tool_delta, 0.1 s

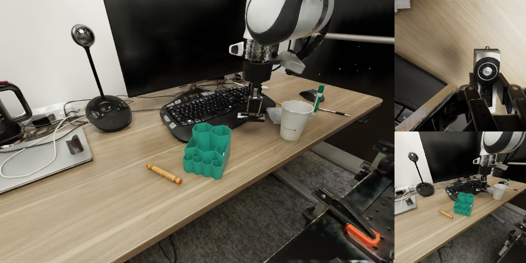R 155 284 521, 0 100 -1, -23 0 -97, 28. Camera 367, -2 54 84, 100 4 0

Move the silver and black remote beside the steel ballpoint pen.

R499499489500500500473
